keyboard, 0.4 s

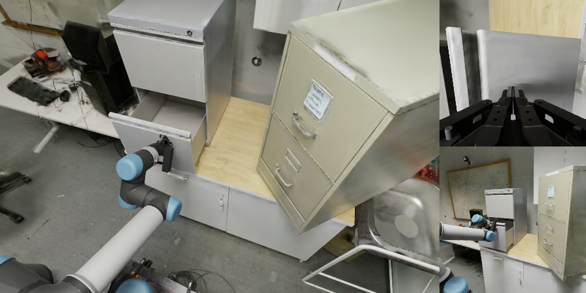R -211 814 636, 25 58 77, -18 81 -55, 1. Camera 1102, 0 79 61, 100 -1 0

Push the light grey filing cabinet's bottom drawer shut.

> d6 w13 x1
